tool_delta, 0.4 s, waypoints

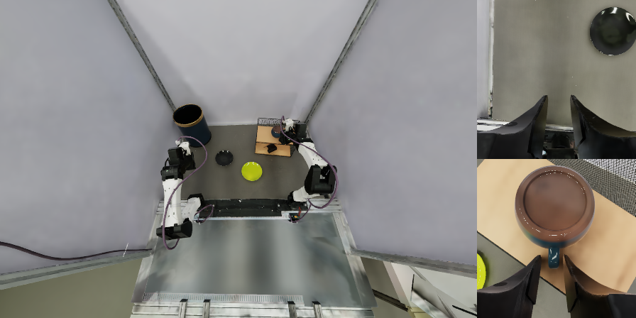R 274 767 596, -36 56 75, 90 -1 44, 32. L -322 716 380, -6 71 70, 100 1 9, 32. Camera 962, -4 87 49, 100 4 0

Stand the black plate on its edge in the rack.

R496492462500500500501 L500500499499501499499
